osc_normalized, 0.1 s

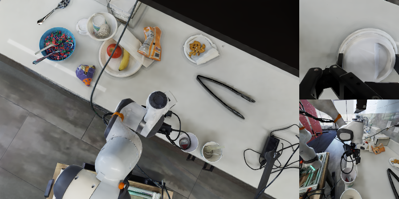R 438 -136 15, -1 0 -100, -4 100 0, 78. Camera 230 -147 1392, 19 4 -98, 23 -97 1

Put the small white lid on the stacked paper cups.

[-0.010, -0.016, 0.128, -0.002, 0.003, 0.000, 0.12]
